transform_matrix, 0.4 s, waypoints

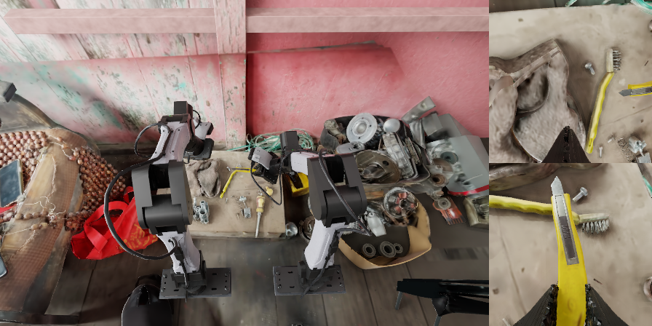R 369 -28 59, 26 63 -74, 95 -31 6, 20. L 390 147 136, 24 -28 -93, -24 -94 23, 0. Camera -103 36 872, 53 -2 -85, -3 -100 1
right matrix: 0.191 0.947 0.258 0.369 0.714 -0.314 0.626 -0.028 0.674 0.064 -0.736 0.059; gripper: 0.020
left matrix: 0.941 -0.238 0.240 0.390 -0.167 -0.945 -0.283 0.147 0.294 0.226 -0.929 0.136; gripper: 0.000

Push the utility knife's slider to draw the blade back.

right matrix: 0.280 0.919 0.277 0.402 0.697 -0.393 0.600 -0.016 0.660 0.025 -0.751 0.095; gripper: 0.000
left matrix: 0.929 -0.271 0.253 0.430 -0.159 -0.908 -0.387 0.118 0.334 0.319 -0.887 0.112
